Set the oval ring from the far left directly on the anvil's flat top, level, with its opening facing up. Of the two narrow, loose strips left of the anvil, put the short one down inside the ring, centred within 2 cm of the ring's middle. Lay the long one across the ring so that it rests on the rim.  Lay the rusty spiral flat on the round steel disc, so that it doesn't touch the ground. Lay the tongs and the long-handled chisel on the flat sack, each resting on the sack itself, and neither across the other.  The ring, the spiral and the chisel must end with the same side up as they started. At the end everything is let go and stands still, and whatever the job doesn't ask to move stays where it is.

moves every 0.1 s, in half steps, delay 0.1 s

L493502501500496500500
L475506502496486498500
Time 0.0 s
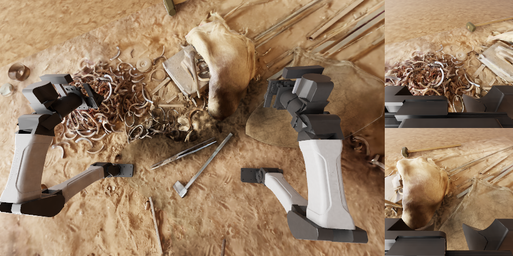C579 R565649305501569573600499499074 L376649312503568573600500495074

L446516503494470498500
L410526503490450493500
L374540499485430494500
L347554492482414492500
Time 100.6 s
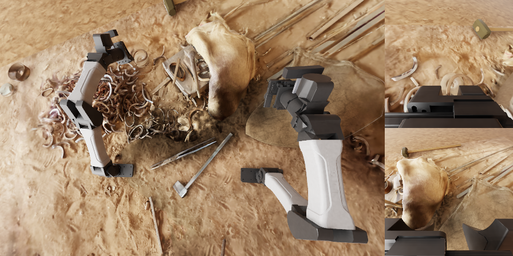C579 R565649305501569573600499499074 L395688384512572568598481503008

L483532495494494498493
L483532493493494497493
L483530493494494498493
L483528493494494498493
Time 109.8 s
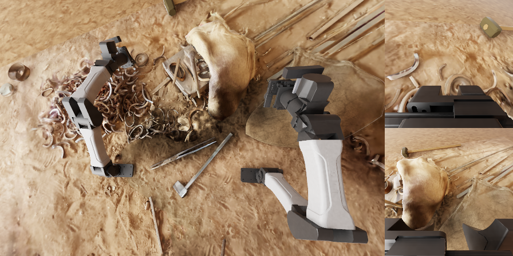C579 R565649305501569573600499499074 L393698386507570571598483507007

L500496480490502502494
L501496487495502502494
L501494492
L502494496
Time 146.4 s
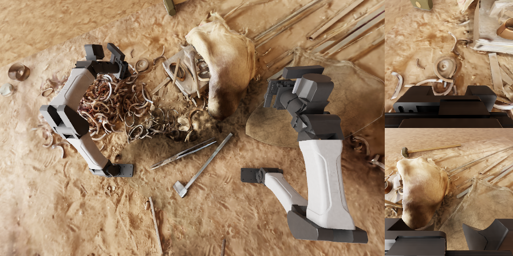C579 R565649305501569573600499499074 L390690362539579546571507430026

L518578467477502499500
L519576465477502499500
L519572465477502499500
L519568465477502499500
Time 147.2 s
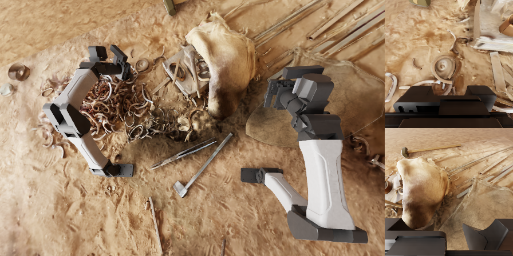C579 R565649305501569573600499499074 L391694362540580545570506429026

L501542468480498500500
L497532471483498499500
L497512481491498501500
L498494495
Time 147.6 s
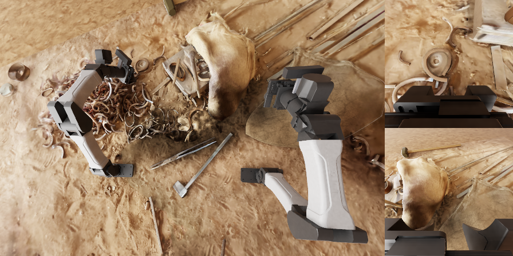C579 R565649305501569573600499499074 L392701358539584538570500429026

L499492497
L499492497
L499492497498500499475
L499492497498500499475
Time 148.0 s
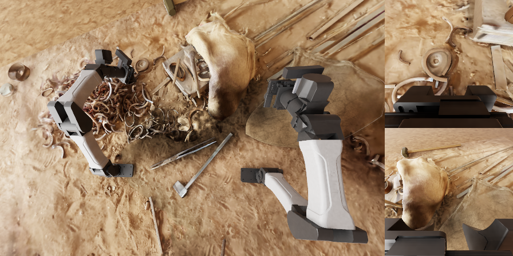C579 R565649305501569573600499499074 L393701358539584538571499429019

L499492497500500500488
L498492499501500498489
L498492499501502498489
L498492499500502500489
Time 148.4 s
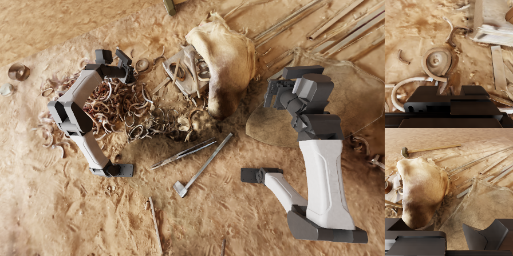C579 R565649305501569573600499499074 L393701358539584538571499429012

L501492498
L503492499
L501492498
L501492498
L501494498
L501494498
L501494498
L502494501
L501494503
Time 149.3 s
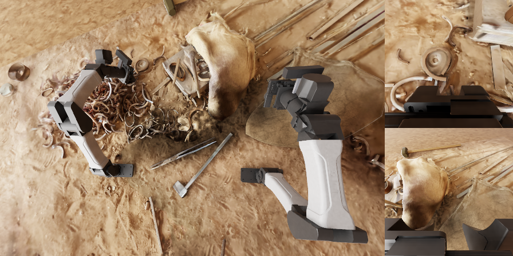C579 R565649305501569573600499499074 L393701357539584537571499429012

L501494503
L500494504
L502494505
L502494505
L502494505
L500494504
L500494506
L500494504
L502494505
L502494505
L502494505
L500494504
L500496504
L500496504
L500496504
L500496504
L502490505503500497490
L502482505
L502476505506500496490
L502470505507500494490
L502464505507500494490
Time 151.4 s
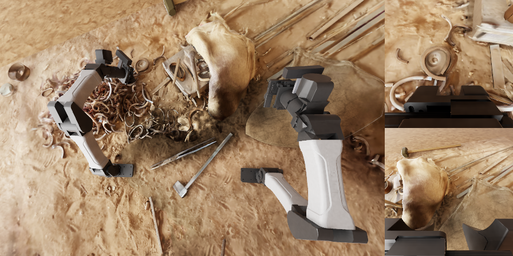C579 R565649305501569573600499499074 L393701357539585536570498429012

L502458505509500493490
L502460505509498495490
L502460505509498495490
L501462507509498495490
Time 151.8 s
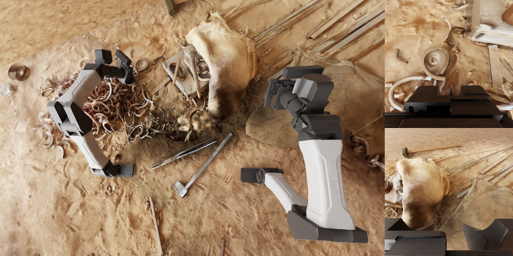C579 R565649305501569573600499499074 L393701356540584536570497429012

L501462507509498495490
L501462507508498497490
L501462507510498498490
L501464509510498498490
L502468510510498498490
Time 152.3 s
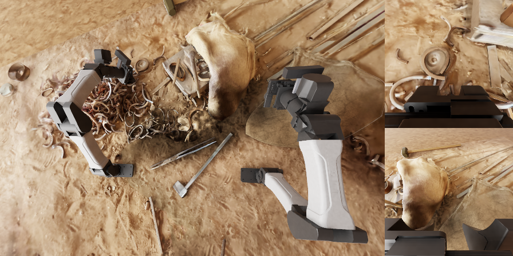C579 R565649305501569573600499499074 L393700356541584536570496429011

L502472512510498498490
L501472513510498498490
L500476515509498499490
L500476515509498499490
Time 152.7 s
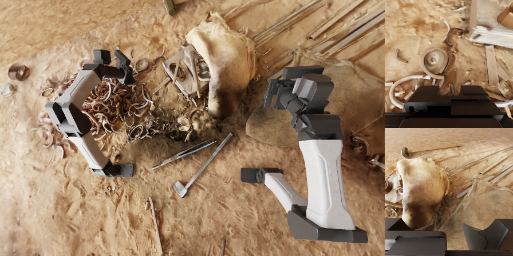C579 R565649305501569573600499499074 L393699355541584536570496429011

L505478515509502499490
L509478515509506499490
L513480516509510499490
L517480516507512499490
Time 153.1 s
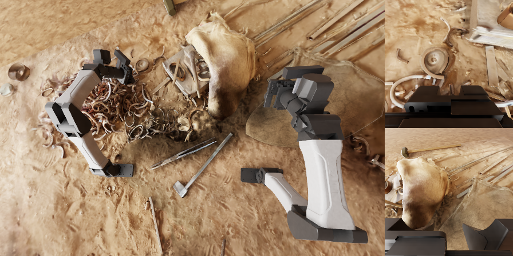C579 R565649305501569573600499499074 L393699355541584536570496429011

L520480515510516498490
L522480516510518498490
L523480516510520498490
L525480517510522498490
L529480519510524498490
L533480520510526498490
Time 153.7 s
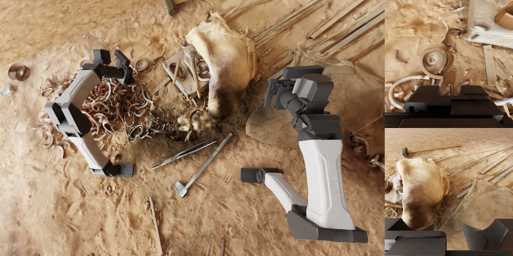C579 R565649305501569573600499499074 L393699355542584535569496427011

L536482522510526498490
L539486525510528496490
L543492527511528494490
L548494529511530494490
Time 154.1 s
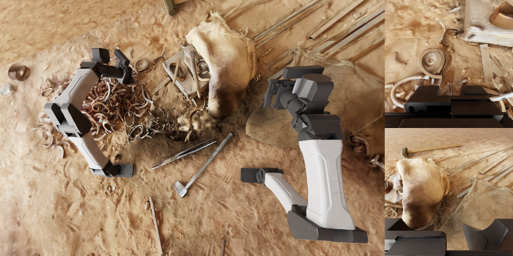C579 R565649305501569573600499499074 L393696354543584532566496425011

L552500531512530492490
L554500532512532492490
L560500534515532491490
L561500535515534491490
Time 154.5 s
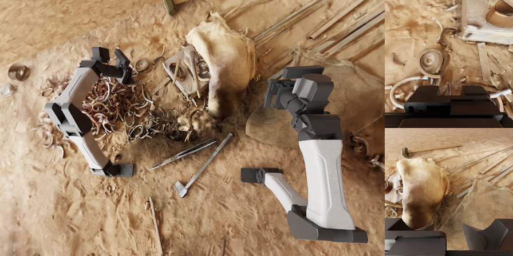C579 R565649305501569573600499499074 L393696353543585529563495422012

L565502536515534489490
L567506537515534489490
L566508539518532488490
L566512539518530488490
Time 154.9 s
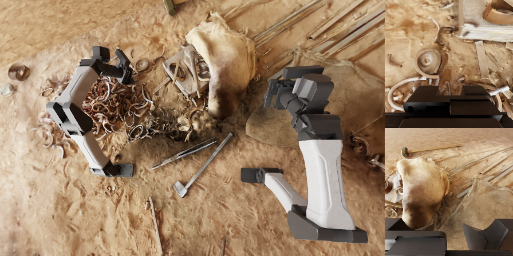C579 R565649305501569573600499499074 L393696353544586527560494420012

L565514541518528488490
L565518541518528488490
L565522541518528488490
L565526541518528488490
L565526541518528488490
L565524541518528488490
L565524541518528488490
L565524541518528488490
L565524541518528488490
L565524541518528488490
L565524541518528488490
L565524541518528488490
L558526538517524490490
L551528534518522493490
L543530531518518494490
L537532531516516494490
L526528526514512497490
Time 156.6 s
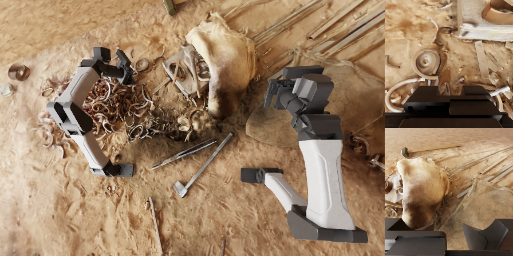C579 R565649305501569573600499499074 L394697353545585526559494419013

L516522524513510499490
L516522524513510499490
L510522522513508501490
L506522518510506502490
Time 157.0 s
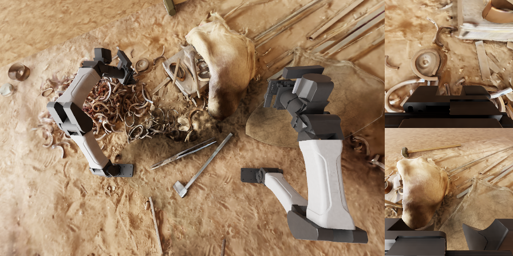C579 R565649305501569573600499499074 L395698353545585528559495420013

L502522516510504502490
L496522514507504505490
L491524511506502507490
L488524508504502506490
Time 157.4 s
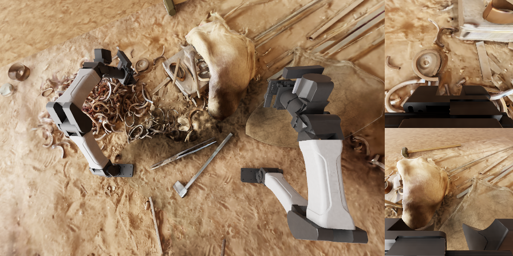C579 R565649305501569573600499499074 L395698354545584530560496420013

L491524507504502506490
L492524508504502506490
L493524506503502508490
L493524506501504507490
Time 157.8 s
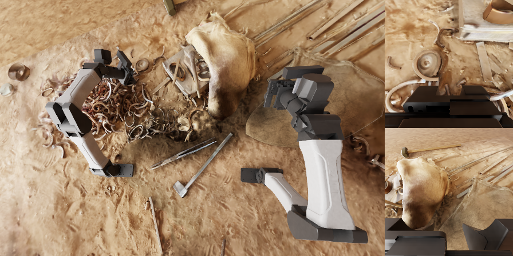C579 R565649305501569573600499499074 L395698354546583531560497420013

L493524506501504507490
L493524506501504507490
L493524506501504507490
L493524506501504507490
L492526508501500507490
L492526509501498507490
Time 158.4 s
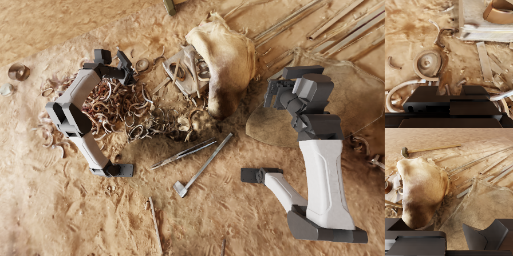C579 R565649305501569573600499499074 L395698354545584531560497420013

L493528512500496504490
L492530514500494504490
L491532516500492504490
L492534518500490504490
L491536520500486504490
L492538525500484504490
L491538522500486504490
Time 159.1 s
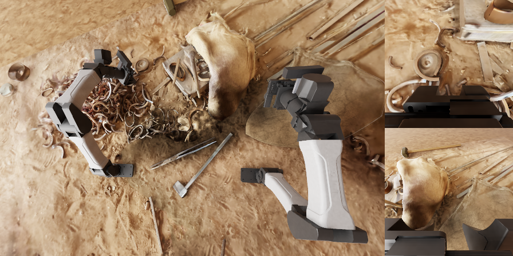C579 R565649305501569573600499499074 L395698354545584532561498421012

L491538522500488504490
L491538520501490503490
L495538517499492502490
L496538516499492502490
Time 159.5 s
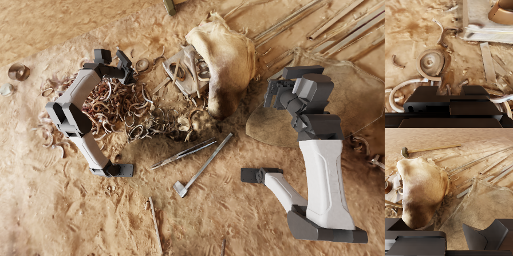C579 R565649305501569573600499499074 L394698355543584533563499422012

L496538516499492502490
L496536516499494502490
L496536516499494502490
L497532512499498502515
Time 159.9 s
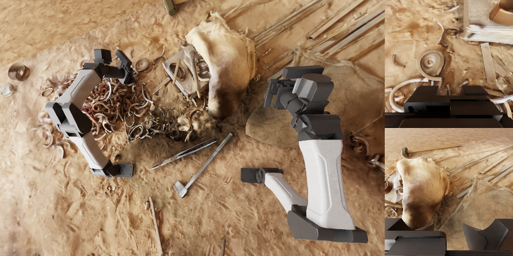C579 R565649305501569573600499499074 L394698355543584534564499423012

L497526507499502502515
L497524507499502502514
L498528488491502501500
L500534474483502499500
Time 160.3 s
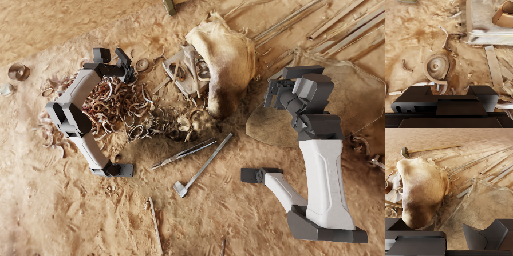C579 R565649305501569573600499499074 L394697360542582540563506423027

L499536471481500499500
L499536471481500499500
L499536471480500500500
L499536471480500500500
L498534473480500500500
L497534471483500499500
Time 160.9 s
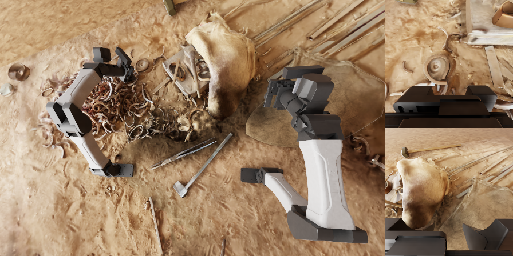C579 R565649305501569573600499499074 L394697360542581540563506422026

L498534469483500499500
L497530471485498500500
L497530471485498500500
L496522474487498501500
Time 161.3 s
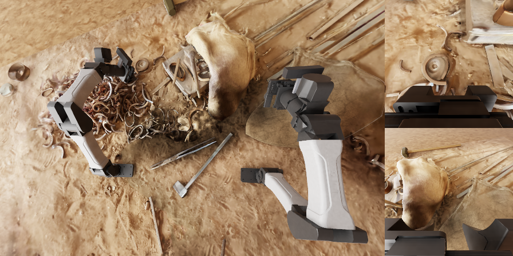C579 R565649305501569573600499499074 L394699359542583538563504422026

L497512481491498501500
L498502488
L499502491
L499502491
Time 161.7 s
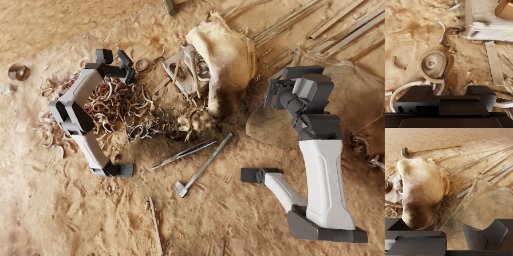C579 R565649305501569573600499499074 L394701358542584535563501422026

L499502491
L499502493
L499494491
L499488493498496499500
L499482493
L499476493498494499500
L501470492498494499500
L503464493498492499500
L509464495498492499500
L512462497500492500500
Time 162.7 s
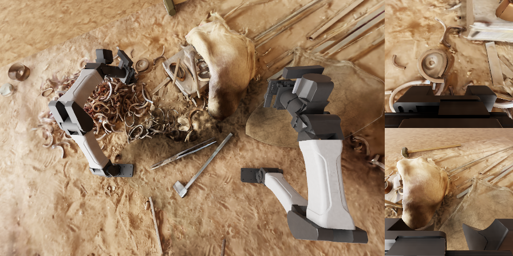C579 R565649305501569573600499499074 L394701357542584535564500423026

L516462498500492500500
L516460503500492500500
L520460504502492501496
L524458506502494501500
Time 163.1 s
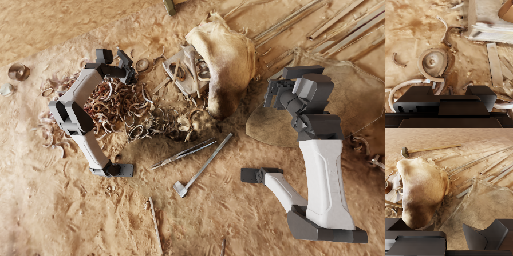C579 R565649305501569573600499499074 L393701357540585534566499425025

L525458508504496500500
L524458510505498498500
L524458515508500497500
L524458515508500497500
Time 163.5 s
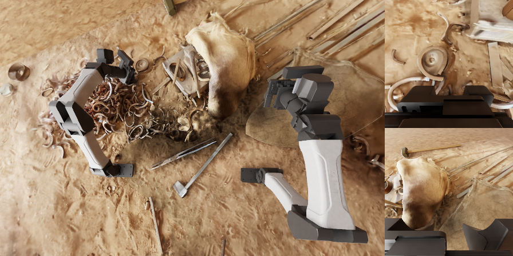C579 R565649305501569573600499499074 L393701356538586533568498427021

L523458516510500498500
L523458516510500498500
L520460519510502498500
L518464519512502497500
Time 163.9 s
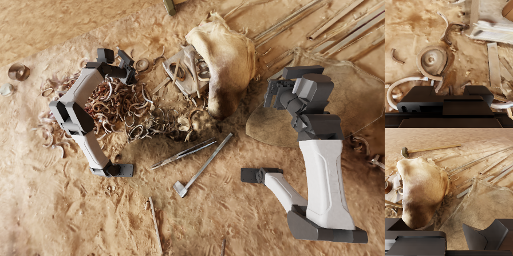C579 R565649305501569573600499499074 L394700355537587533569498428021

L515470517510502496500
L509484508508502497500
L506484507506502496500
L506486507506502496500
